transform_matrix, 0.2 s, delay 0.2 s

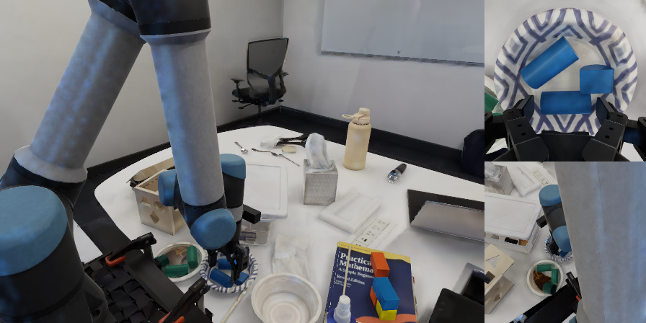R 353 -6 42, -16 -2 -99, 5 -100 1, 69. Camera -28 -458 641, 64 63 -44, 69 -72 -3
matrix: 0.987 0.046 -0.156 0.353 0.044 -0.999 -0.019 -0.006 -0.157 0.012 -0.988 0.042; gripper: 0.069

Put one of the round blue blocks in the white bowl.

matrix: 0.986 0.046 -0.160 0.351 0.044 -0.999 -0.018 -0.006 -0.161 0.011 -0.987 0.036; gripper: 0.067
